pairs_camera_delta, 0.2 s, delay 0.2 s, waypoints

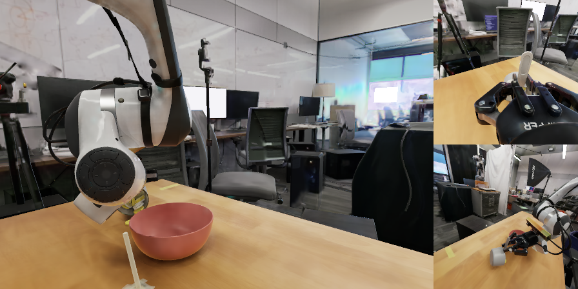R -219 85 654, -24 13 96, 97 -6 25, 20. Camera 285, -2 -99 -14

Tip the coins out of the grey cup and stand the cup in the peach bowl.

position x=-76 y=-1 z=+58 rotation rx=+8.5 ry=-0.9 rz=+2.8 grip=-20
